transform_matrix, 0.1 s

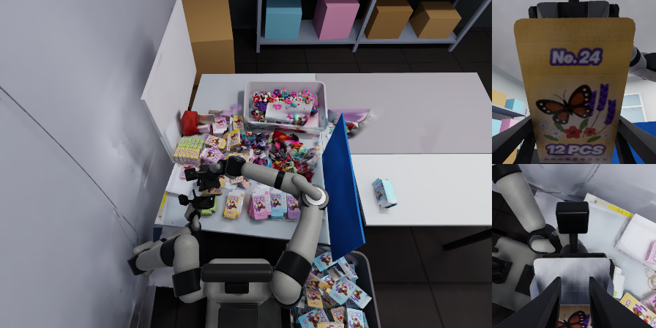R 365 170 335, -19 56 -80, 94 33 1, 24. L 376 134 289, 20 -57 80, -94 -35 -1, 64. Camera -86 -30 1300, 50 1 -86, 1 -100 -1
right matrix: -0.273 0.942 -0.193 0.365 0.756 0.334 0.562 0.170 0.595 0.008 -0.804 0.335; gripper: 0.024
left matrix: -0.283 -0.938 0.199 0.376 0.744 -0.345 -0.572 0.134 0.606 -0.014 0.796 0.289; gripper: 0.064

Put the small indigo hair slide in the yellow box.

right matrix: -0.274 0.942 -0.193 0.367 0.756 0.335 0.563 0.162 0.595 0.008 -0.804 0.351; gripper: 0.023
left matrix: -0.282 -0.939 0.198 0.376 0.744 -0.344 -0.573 0.134 0.606 -0.014 0.795 0.289; gripper: 0.053
